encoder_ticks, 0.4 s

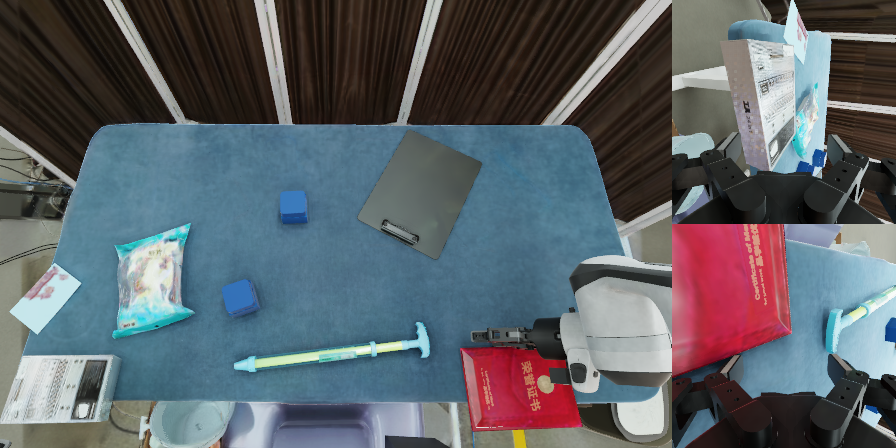R joints -19 16 -16 -150 50 126 58, 305 -342 39, 2 66 -75, 1 75 66, 82. L joints 70 15 41 -156 -60 101 38, 71 513 98, 89 -14 -43, 43 -5 90, 84. Camera 223 -23 831, 38 1 -92, 5 -100 1
1837,2225,1866,345,2612,3481,2704,82,2847,2222,2520,272,1369,3197,2479,84

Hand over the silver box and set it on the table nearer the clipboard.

1821,2129,1816,286,2606,3474,2755,82,2852,2254,2515,293,1353,3186,2502,84
